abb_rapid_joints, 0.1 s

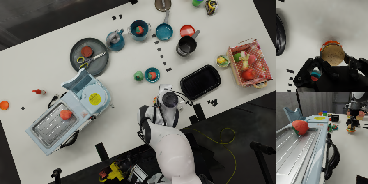R joints -15 22 -7 -140 11 162 -48, 440 -193 54, 1 0 -100, -29 96 0, 66. Camera 462 -56 1141, 8 -3 -100, -39 -92 0
MoveAbsJ [-14.6,21.7,-7.4,-140.0,10.6,162.3,-48.1], vmax, fine, tool0;
g_MoveTo 65.6;

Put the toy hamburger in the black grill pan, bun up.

MoveAbsJ [-13.1,13.7,-10.2,-142.5,7.2,156.4,-46.4], vmax, fine, tool0;
g_MoveTo 24.7;
